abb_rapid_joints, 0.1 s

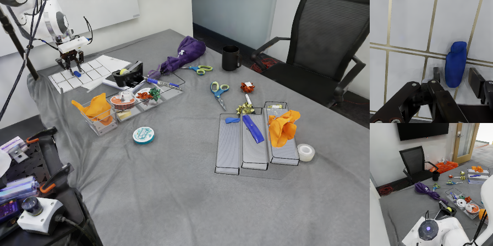R joints 28 56 28 -91 -35 137 -31, 410 533 19, -1 -2 -100, -98 -20 2, 43. Camera 265 -723 632, 39 62 -68, 81 -58 -6
MoveAbsJ [27.9,55.8,28.2,-91.2,-35.1,136.5,-30.5], vmax, fine, tool0;
g_MoveTo 43.5;

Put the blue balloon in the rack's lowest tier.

MoveAbsJ [28.0,55.6,27.4,-92.4,-35.6,139.2,-28.0], vmax, fine, tool0;
g_MoveTo 44.0;
